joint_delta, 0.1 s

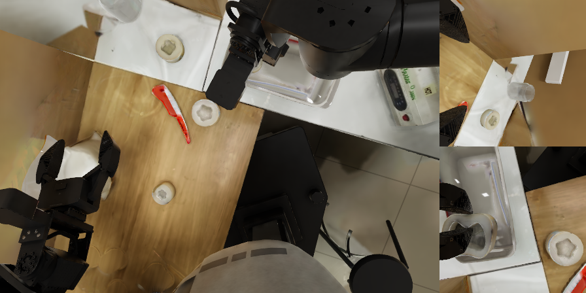R joints -74 -50 93 -117 14 29 79, 396 -160 110, 0 0 -100, 77 64 0, 21. L joints 24 23 19 -158 62 73 32, 367 221 197, 79 -13 -60, -17 -99 -1, 92. Camera 281 -103 700, -6 15 -99, -35 -93 -12

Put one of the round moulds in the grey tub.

R513508509514506496485479
